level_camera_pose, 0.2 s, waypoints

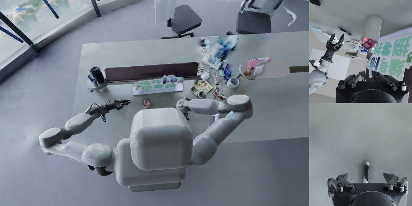R 218 1247 413, 9 98 15, -86 1 51, 89. L -212 1095 463, 91 19 37, -41 27 87, 18. Camera 1292, -1 93 38, 100 1 0
R554812353509598515414501551089 L447774366591519537459527587018

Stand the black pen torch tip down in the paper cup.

R554816354510599514419500559049 L447774366591519538458527587019
